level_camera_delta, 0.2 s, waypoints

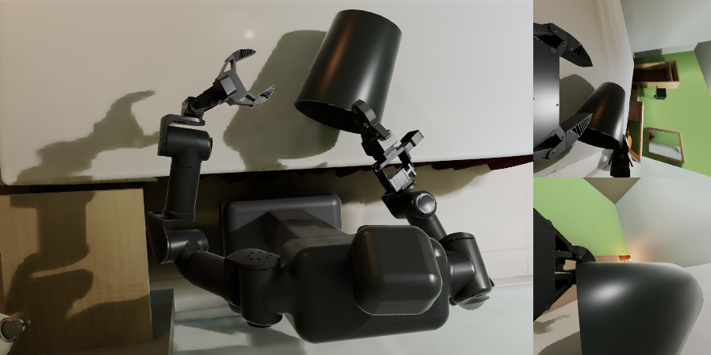R 458 1298 104, -54 -3 84, -24 96 -12, 11. L 217 1315 204, 85 21 48, 49 0 -87, 94. Camera 2147, 16 99 -7, 99 -16 0

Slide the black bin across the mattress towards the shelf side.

R497502498499499500489 L500500500
